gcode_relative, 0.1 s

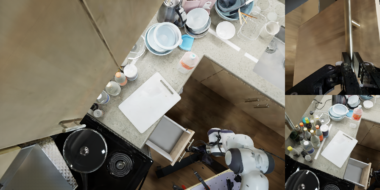R 288 -4 -203, 18 77 -61, 65 38 66, 13. Camera 702 173 1436, 7 -3 -100, -44 -90 0

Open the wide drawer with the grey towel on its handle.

G91 G1 X-5.5 Y-3.1 Z0.2 A-0.2 B0.1 C0.0 S0.4
